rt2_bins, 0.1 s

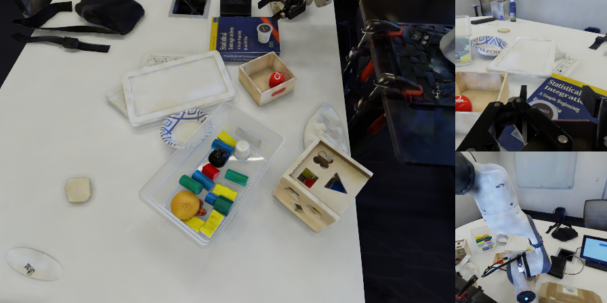R 492 -219 139, 79 55 -27, 57 -82 2, 72. Camera 557 542 647, 4 -45 -89, -100 -7 -1

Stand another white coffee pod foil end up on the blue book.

0 128 128 128 128 129 128 50
